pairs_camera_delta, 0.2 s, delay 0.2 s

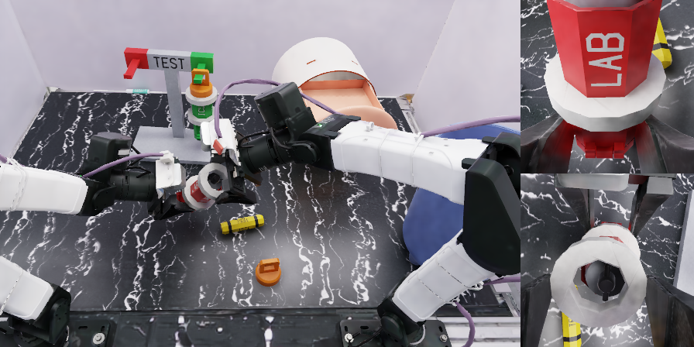R -82 11 713, -89 30 34, -17 -92 36, 72. L -149 49 801, 88 9 47, 10 92 -38, 46. Camera 708, 6 -69 -72

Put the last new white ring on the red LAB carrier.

R: position x=-1 y=-4 z=+2 rotation rx=+0.7 ry=+0.5 rz=+0.8 grip=-41 | L: position x=+0 y=+0 z=+0 rotation rx=+0.0 ry=+0.0 rz=+0.0 grip=-46
